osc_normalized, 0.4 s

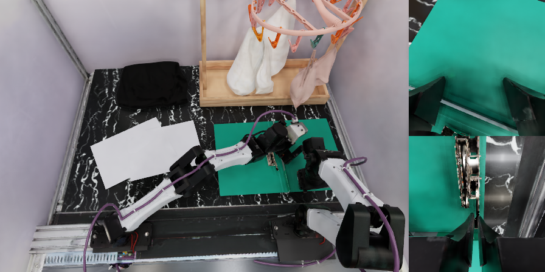R 141 -344 30, -1 -32 -95, -100 -1 1, 6. L 316 -331 21, 33 -83 -44, -93 -38 1, 91. Camera -104 20 899, 48 -1 -88, -4 -100 -1

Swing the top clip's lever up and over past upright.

[-0.001, -0.003, 0.021, -0.006, 0.005, 0.004, 0.33, -0.002, -0.006, 0.206, -0.003, -0.004, 0.000, -1.00]
